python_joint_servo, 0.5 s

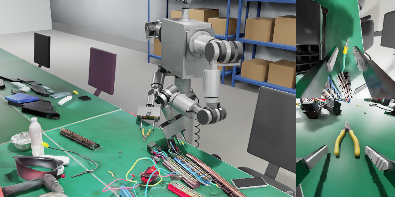R joints 87 -92 33 58 -61 4 -125, 224 -25 20, 40 77 -51, 89 -46 1, 73. L joints -93 -79 157 -110 -31 109 17, 129 277 54, -42 1 -91, -91 3 42, 28. Camera 859 1738 899, -32 -88 -34, -94 34 0
right.servo_j([1.521, -1.602, 0.572, 1.010, -1.071, 0.062, -2.178])
right.gripper.move(0.073)
left.servo_j([-1.616, -1.372, 2.741, -1.916, -0.542, 1.900, 0.301])
left.gripper.move(0.028)

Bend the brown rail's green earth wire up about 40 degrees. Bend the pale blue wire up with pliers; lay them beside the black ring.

right.servo_j([1.517, -1.643, 0.625, 0.954, -1.074, 0.111, -2.221])
right.gripper.move(0.012)
left.servo_j([-1.587, -1.386, 2.722, -1.906, -0.510, 1.906, 0.325])
left.gripper.move(0.000)
